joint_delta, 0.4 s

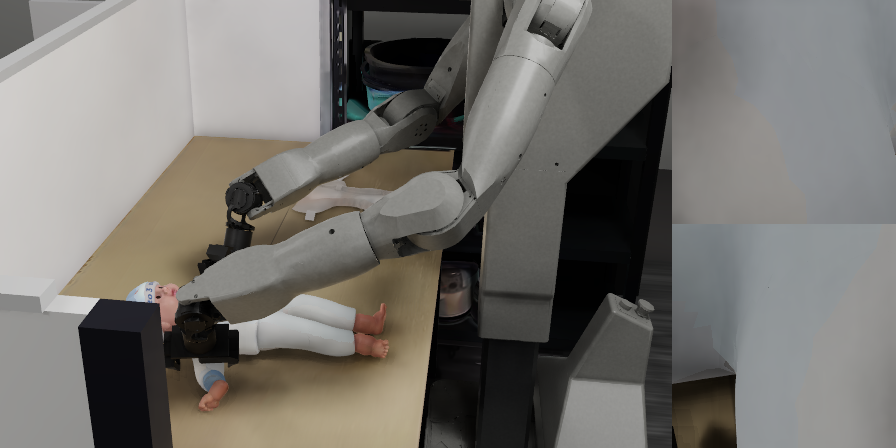R joints -35 6 48 46 20 -31 47, 608 227 26, 9 49 -87, 98 -18 0, 89. L joints 27 45 -32 -48 -6 -10 70, 592 478 27, 11 -48 -87, -98 -22 0, 89. Torso joints -240. Base. Camera 142 1894 1010, 13 -89 -43, -99 -14 0

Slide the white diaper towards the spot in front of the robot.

R503469500586500444533501 L491525511446520529526501 B500500500
